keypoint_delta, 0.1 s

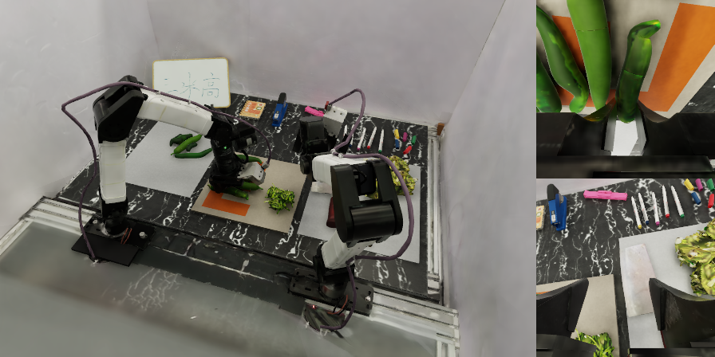R 150 687 777, 33 37 87, 91 14 -40, 88. L -152 803 730, 9 100 -1, -18 1 -98, 22. Camera 829, -1 72 69, 100 1 0

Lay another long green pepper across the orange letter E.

R500500500500500500500500500 L502501501509500524501499480
